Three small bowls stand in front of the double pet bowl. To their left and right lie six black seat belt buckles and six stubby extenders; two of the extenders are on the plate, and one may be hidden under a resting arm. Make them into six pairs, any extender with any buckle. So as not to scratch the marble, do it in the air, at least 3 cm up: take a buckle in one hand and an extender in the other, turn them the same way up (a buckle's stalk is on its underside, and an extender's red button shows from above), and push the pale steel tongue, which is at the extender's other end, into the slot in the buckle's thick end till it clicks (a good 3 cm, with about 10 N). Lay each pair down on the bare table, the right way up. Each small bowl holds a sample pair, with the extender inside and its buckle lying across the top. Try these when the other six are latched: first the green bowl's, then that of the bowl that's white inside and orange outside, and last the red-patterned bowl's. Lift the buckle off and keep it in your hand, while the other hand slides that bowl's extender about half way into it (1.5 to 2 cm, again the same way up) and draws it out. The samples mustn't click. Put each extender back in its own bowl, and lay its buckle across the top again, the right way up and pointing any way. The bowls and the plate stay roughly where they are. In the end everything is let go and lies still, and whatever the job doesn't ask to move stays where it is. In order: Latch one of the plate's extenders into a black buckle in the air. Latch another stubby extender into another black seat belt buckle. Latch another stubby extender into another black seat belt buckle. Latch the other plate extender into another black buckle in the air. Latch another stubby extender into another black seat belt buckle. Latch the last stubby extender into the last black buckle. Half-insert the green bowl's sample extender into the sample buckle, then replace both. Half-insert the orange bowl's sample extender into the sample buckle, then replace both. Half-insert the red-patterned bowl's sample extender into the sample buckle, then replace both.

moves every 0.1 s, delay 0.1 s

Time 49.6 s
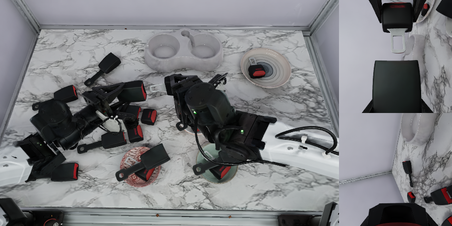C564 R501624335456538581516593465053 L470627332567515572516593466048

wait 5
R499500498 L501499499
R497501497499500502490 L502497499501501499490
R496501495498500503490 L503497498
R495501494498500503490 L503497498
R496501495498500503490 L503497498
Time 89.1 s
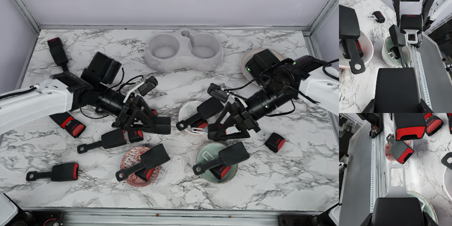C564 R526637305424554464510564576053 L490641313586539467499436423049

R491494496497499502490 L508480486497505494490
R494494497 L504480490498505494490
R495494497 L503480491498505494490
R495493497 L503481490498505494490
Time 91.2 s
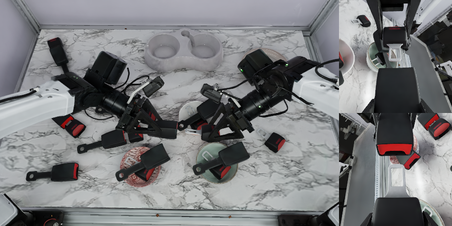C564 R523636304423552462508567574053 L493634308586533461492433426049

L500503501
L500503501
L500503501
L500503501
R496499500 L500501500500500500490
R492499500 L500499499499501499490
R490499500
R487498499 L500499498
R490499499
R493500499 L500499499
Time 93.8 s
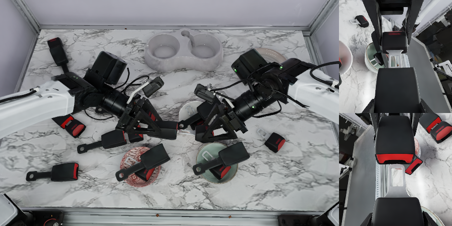C564 R519636303424552461509568573053 L493634308586532460490433427049

R496499493 L505501493498501502490
R496499493498499499490 L505501492498501502490
R497499495 L504502495
R498499496499499500490 L503502497
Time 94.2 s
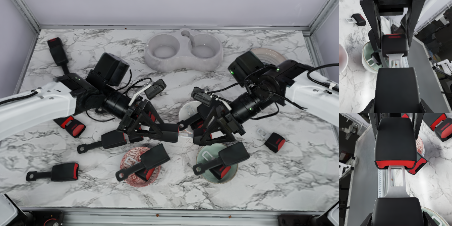C564 R517636301424552460509569572053 L494634306585532458489432427049

L502502499
L501502500
L501502500
L501502500
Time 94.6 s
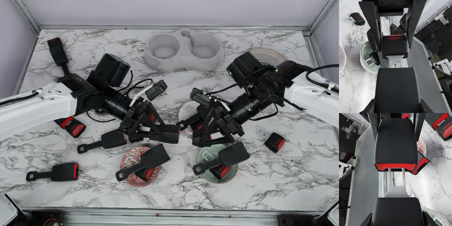C564 R517636301425552459509569572053 L494634305585532457489432428049

L501502500
hold
hold
L500502501
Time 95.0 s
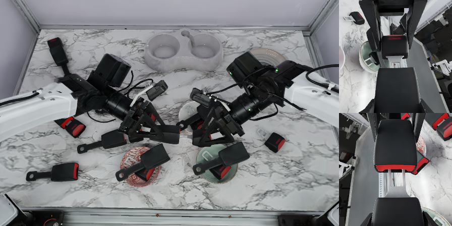C564 R517636301425552459509569572053 L495634305585532457490431429049

L500502501
L499502501
L499502500
L499503500
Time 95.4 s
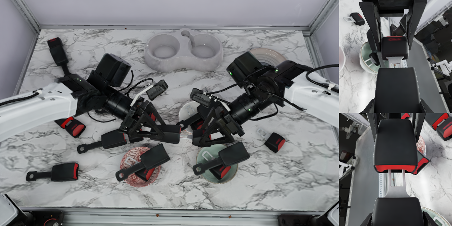C564 R517636301425552459509569572053 L495633305585531457490431428049

L499503500
L499502500
hold
hold
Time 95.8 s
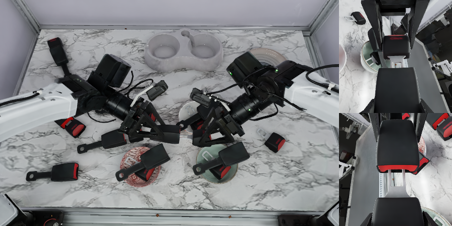C564 R517636301425552459509569572053 L495634305585532458491431428049

hold
R496500503501500500490
R491502505501501499490 L500501500
R486499504501500501490 L501500500
R480497503501500502490 L502499500501501499490
R482497503501499503490 L502499500
R484497503501499503490
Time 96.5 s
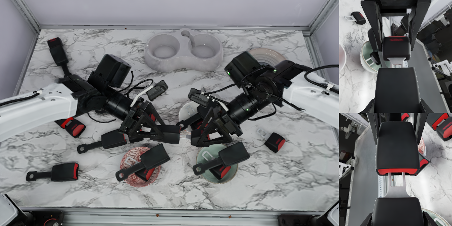C564 R515636300425553459509568572053 L495634305585532457490431428049

R489497504
R490497504501500503490 L501499502
R481494507502499506490 L504497502503501498490
R471491509504499509490 L508495502504502496490
R468489510505498510490 L509493501505502496490
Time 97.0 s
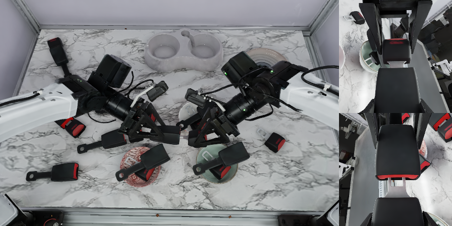C564 R513636301426553459509569571053 L495634305585532457490431428049

R468488509506498511490 L510492500505502495490
R482491505505499507490 L506496500503501498490
R489494503505498506490 L504498499502501499490
R499499500503499503490 L498504500500499501490
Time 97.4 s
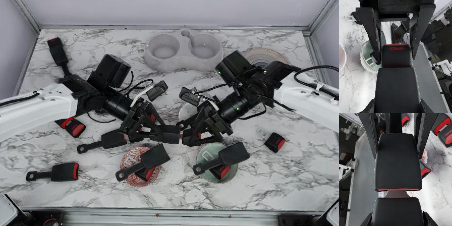C564 R511636301425552459509569572053 L495634305585532458490431428049

R510503497501500499490 L493510500498498504490
R521508495498501495490 L489513501496497506490
R532512492496502491490 L485515502494496507490
R526508493495502493490 L490508502495497505490
R520505494495502494490 L494503502496498503490
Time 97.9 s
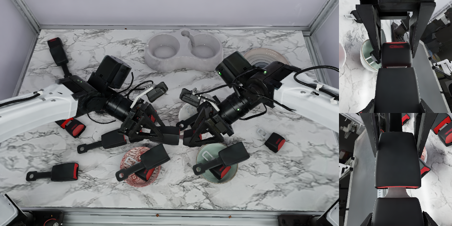C564 R511636301426553459508568573053 L494635304584533458491431428049

R520505494494503494490 L494503503496498503490
R520505494494503493490 L493503503495498503490
R519505494494503493490 L493503503495498503490
R520505494494503493490 L493503503495498503490
R519505494494503493490 L493503503495498503490
R520505494494503493490 L493503503495498503490
R519505494494503493490 L493503503495498503490
R519505494494503493490 L493503503495498503490
R505498498496502498490 L501496502499500500490
R491492502498501503490 L508488501502502496490
R495494501 L504493501501501498490
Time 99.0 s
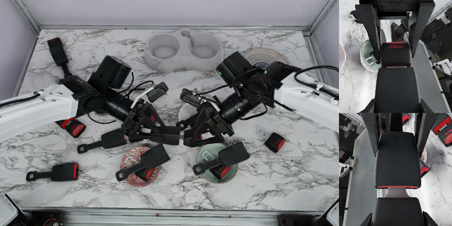C564 R512636301426553459508568573053 L495635304584533458490432428049

R500497500499501501490 L500497502499499500490
R501498501500501501522 L499498503
R501498501500501501522 L500498502
R501498501500501501521 L500498502
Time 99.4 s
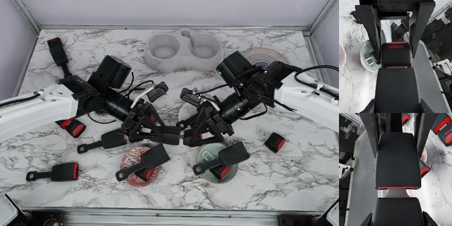C564 R511636301425552459508569572063 L495635305585533458491432427049

R501499501 L500497502
R502499501 L499496501
R502499501 L500496501
R502500501 L500496501
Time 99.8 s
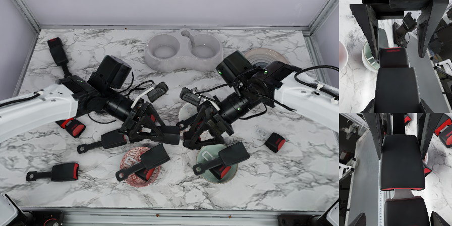C564 R511636301425552459508569572073 L495635305585534459492432427049

R512499499 L492497508502501497490
R522498497500499499500 L484497517506501495490
R538501498503499499500 L475502538516498492490
R552506499504499498500 L469506558525495490490
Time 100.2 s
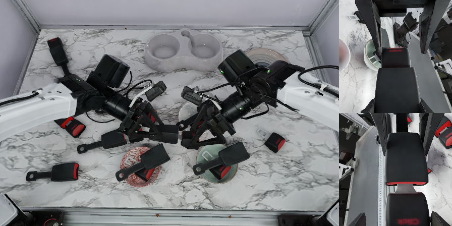C564 R514634302424552461507567574073 L492636308585534461491434425049

R565513503507503498500 L462517573530491491490
R571516506510505499500 L459526578531489493490
R574519512517509500500 L456532577532488496490
R574522517523512500500 L454535577533487498490
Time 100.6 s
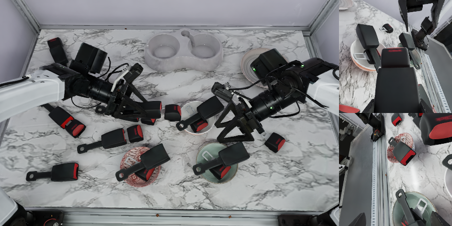C564 R534635306420553472513561578073 L479643331592535480499453412049

R574527517527515498500 L449535575534486500490
R574531518530517496500 L446535573534486502490
R573536517532520493500 L442537568533486504490
R574540516533522490500 L439539564531486506490
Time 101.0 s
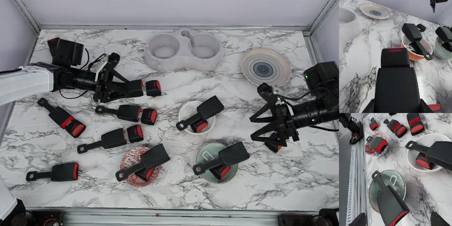C564 R557640310417555504531540586073 L462653353593537506514478403049

R572543512533524486506 L441539554529487507490
R571543510532525484506 L444537547526488507490
R561543507528524483505 L456533533520491506490
R553542504523522484500 L468530523514493505490
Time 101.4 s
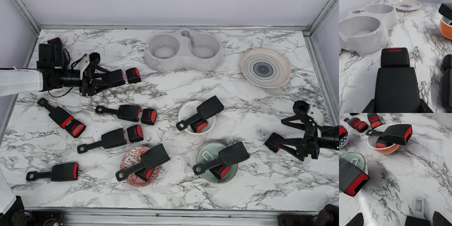C564 R576650311427556539555514583079 L446664367589538524527497404049

R531537498511514489500 L482520511507496503490
R515532493501508494500 L490513504502498502490
R505522495497503496500 L496506501
R503518496496502497500 L497504500
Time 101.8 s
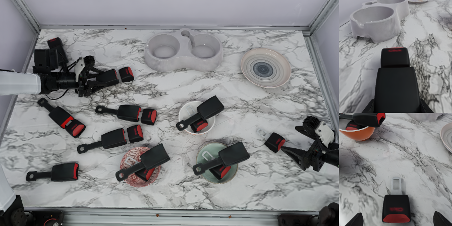C564 R584658309438554557567499574080 L441669370587539530532502405049

R504515496496502497500 L497504500
R503515496496502498500 L497504500
R503515495495502498500 L497504500501499501530
R503515495495502498500 L497504500501499501530
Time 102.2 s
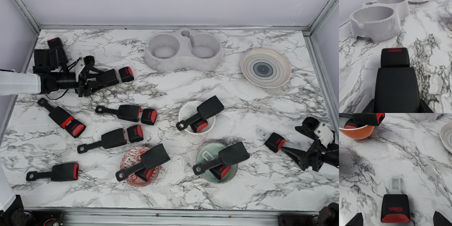C564 R585659310439554557567498574080 L441669370587539530532502405049

R503513496495502498500 L497504500501499501528
R502509497497501499500 L497506498
R501505499 L497507497
L498507497
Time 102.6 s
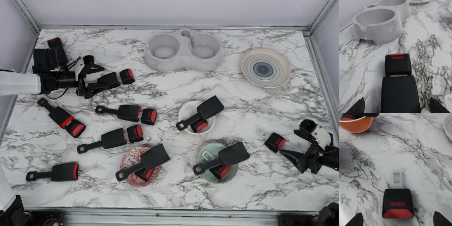C564 R585662308440558556568501573080 L440669371587538531532505405077

L499505498
L500488502500500501500
L500472506502500501500
L498470502496498501500
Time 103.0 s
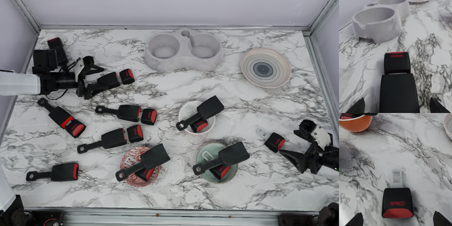C564 R585662309440558556569500573080 L440670370587539531532503405077

L495467501492496502500
L491470493482490501500
L486478485471484500500
L480487473456474499500
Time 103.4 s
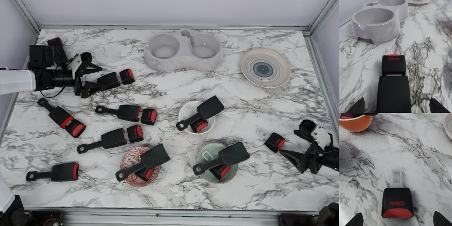C564 R585662309440558556568500573080 L439664369586542530534496406077

L476496462444467497500
L473497455439462496500
L473494453440460496500
L473493450441458496500
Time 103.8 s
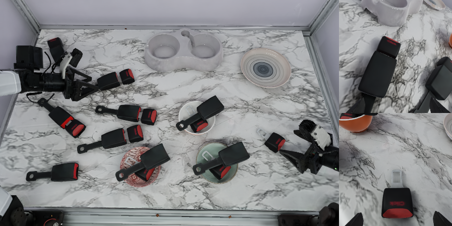C564 R585662309440558556568500573080 L432661357578555530559453435077

L474493447443457496500
L475497443444456496500
L475500440444455496500
L477503436444454497500
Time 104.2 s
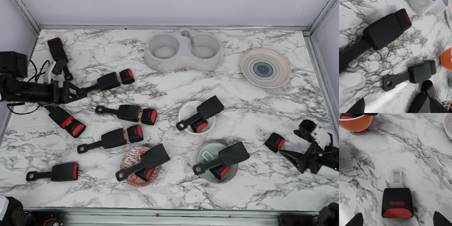C564 R585662309440558556568500573080 L425658342568567528572431489077

L478504434445453498500
L479505430446452499500
L480506427447451500500
L480508425448450502500
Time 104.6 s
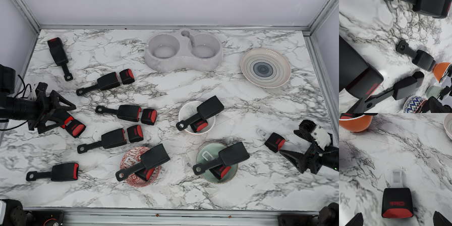C564 R585662309440558556568500573080 L420657326561576523564436542077

L482510423448449503500
L484511424450448504500
L485512424451448504500
L487513431457451505500
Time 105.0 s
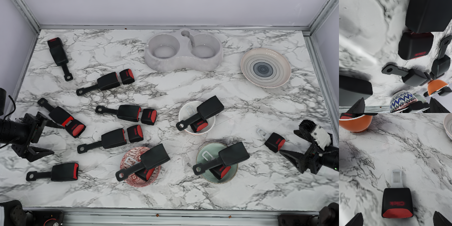C564 R585662309440558556568500573080 L415659305550585513530468590077

L489514437462454505500
L494513452472467504500
L498511465481478502500
L499507479487487502500
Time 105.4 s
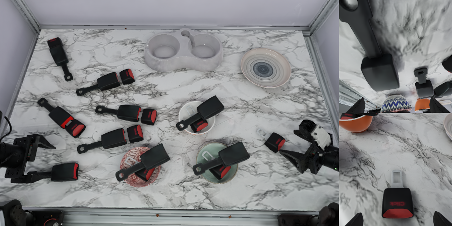C564 R585662309440558556568500573080 L413662292545589509500490600077

L498505486490492502500
L498503490492495502500
L497503490493497502500
L498502490493497502500
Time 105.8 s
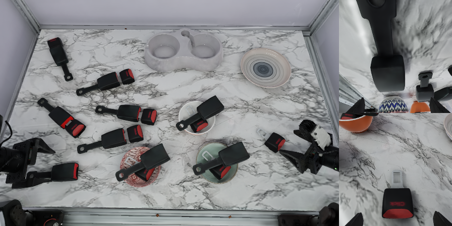C564 R585662309440557556568500573080 L413663290545589508494494600077

L498502490493498502500
L498502491494498502500
L498502493495499501500
L499501496497499501500
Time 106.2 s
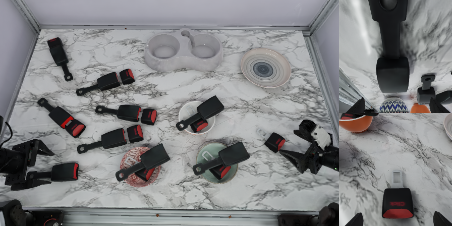C564 R585662309440557556568500573080 L412663289544590505492499600077

L500500498
hold
hold
hold
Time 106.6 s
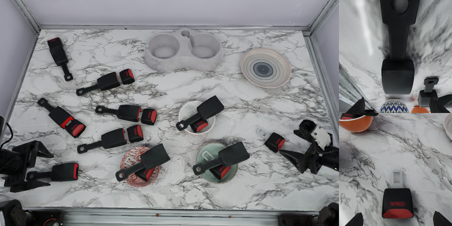C564 R585662309440557556568500573080 L412664288543590503491501600077

hold
hold
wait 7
R500506505501501499500 L503507506502501498500
R500512511502502499500 L506515510503500497500
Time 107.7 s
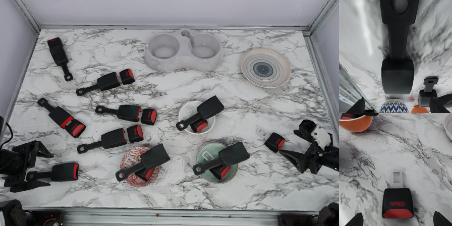C564 R585662309440557556568500573080 L412664288543590503491501600077

R498518518505502499500 L508524511504500497500
R496519525509502498500 L510531510504500497500
R494519522508502498500 L508529506503499498500
R494518519506502497500 L506526504501499499500
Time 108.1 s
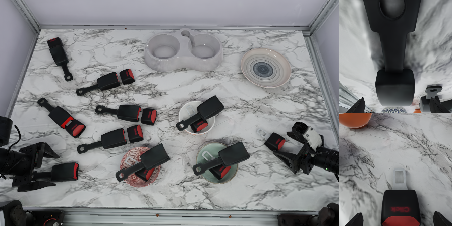C564 R582670310438556555567502574080 L414670288544590503492500600077

R497511514504502497500 L504517501
R500507510502502498500 L502509499500499499500
R503502508502503498500 L501505499
R504501506501503498500 L501503499
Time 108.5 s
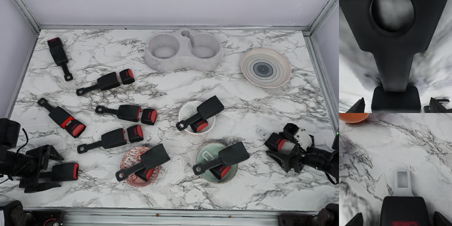C564 R580674312437555555566501575080 L415674289544590504492500600077

R503501504501503498500 L501503499
R503501504500502497500 L501503498
R503501503500502497500 L501503498
R503501503500502497500 L501503498
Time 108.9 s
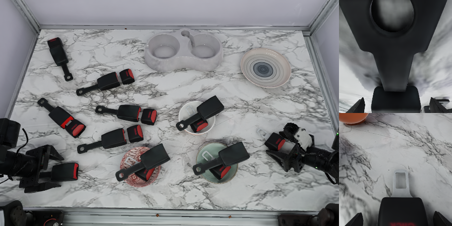C564 R580674312437555555567501575080 L415675288544590504492500600077

R503501503 L501502498
R502500503
R502499503501501499460 L501500500500500499460
R501498503501500500460 L501500501500500499460
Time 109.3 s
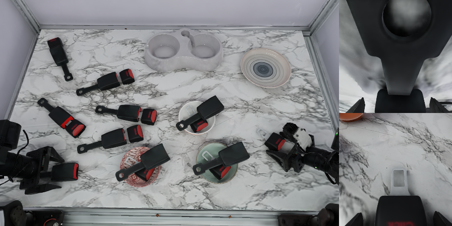C564 R581675312439557555568501573067 L415675288544590503492501600065

R501498502501500500460 L501500500500500499460
R500498502501500500460 L501500500500500500460
R500498502501500500460 L501500500499500500460
R500498502501500500460 L501500499499500500460
